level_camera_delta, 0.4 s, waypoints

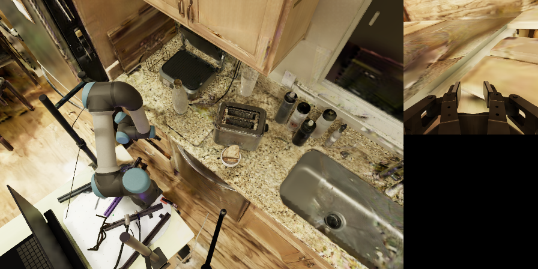R -296 1622 821, 68 72 -11, -51 58 63, 34. Camera 1435, 0 89 46, 100 0 0

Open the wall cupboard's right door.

R500397398472526524500
